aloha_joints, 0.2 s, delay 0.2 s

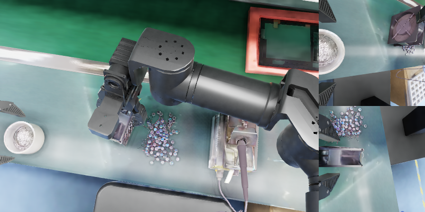R joints -85 -2 94 -79 -8 0 87, 332 160 127, -22 4 -97, 20 98 -1, 66. L joints -6 104 -55 -87 42 -42 -56, 240 420 77, 0 -64 -77, -100 0 1, 108. Camera 203 43 924, 21 3 -98, 16 -99 0
[-0.112, 1.815, -0.955, -1.514, 0.741, -0.729, -0.985, 1.00, -1.482, -0.031, 1.635, -1.377, -0.144, 0.008, 1.512, 0.61]

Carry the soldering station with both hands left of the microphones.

[-0.112, 1.815, -0.955, -1.514, 0.741, -0.729, -0.985, 1.00, -1.508, -0.039, 1.615, -1.397, -0.163, 0.026, 1.536, 0.62]
